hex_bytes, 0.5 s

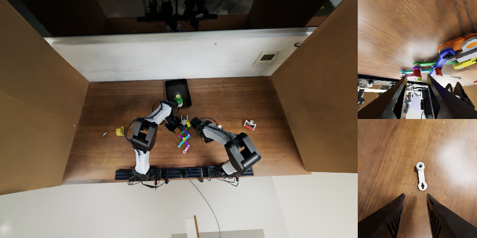R 215 865 222, 48 87 14, 28 1 -96, 41. L -21 851 245, 31 87 -39, 78 0 63, 39. Camera 910, -1 93 37, 100 1 0

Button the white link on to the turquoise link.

80389A8F989081670F926800800800800800800965
